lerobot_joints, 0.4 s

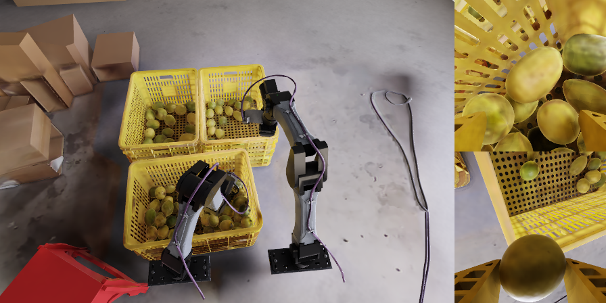R joints 7 124 115 -62 2 -73, 495 -156 342, 34 1 -94, 93 -17 34, 51. L joints -33 127 36 41 -19 13, 347 46 107, 68 -6 -73, -48 -78 -39, 78. Camera -135 43 1158, 54 -3 -84, -8 -100 -1
{"right_j1.pos": 7.0, "right_j2.pos": 123.5, "right_j3.pos": 115.3, "right_j4.pos": -61.9, "right_j5.pos": 1.9, "right_j6.pos": -73.5, "right_grip.pos": 55, "left_j1.pos": -33.5, "left_j2.pos": 127.2, "left_j3.pos": 35.9, "left_j4.pos": 41.0, "left_j5.pos": -19.4, "left_j6.pos": 13.3, "left_grip.pos": 84}

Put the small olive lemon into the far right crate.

{"right_j1.pos": 5.6, "right_j2.pos": 123.7, "right_j3.pos": 116.2, "right_j4.pos": -61.1, "right_j5.pos": 0.9, "right_j6.pos": -74.6, "right_grip.pos": 26, "left_j1.pos": -34.2, "left_j2.pos": 129.3, "left_j3.pos": 37.8, "left_j4.pos": 46.1, "left_j5.pos": -19.2, "left_j6.pos": 14.3, "left_grip.pos": 84}
